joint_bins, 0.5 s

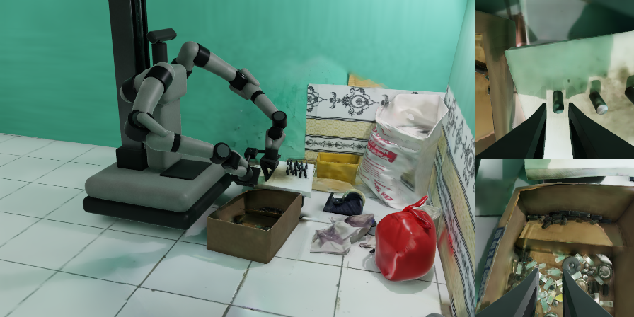R joints -26 61 -46 -111 16 10 -51, 400 -100 215, 1 70 -72, 100 -2 0, 21. L joints -51 36 -68 -76 -52 -53 -53, 398 149 152, -12 1 -99, 2 100 1, 20. Camera 898 -1663 918, -31 89 -34, 94 33 0

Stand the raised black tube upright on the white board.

128 128 128 128 128 128 128 60 98 144 119 105 172 126 105 60
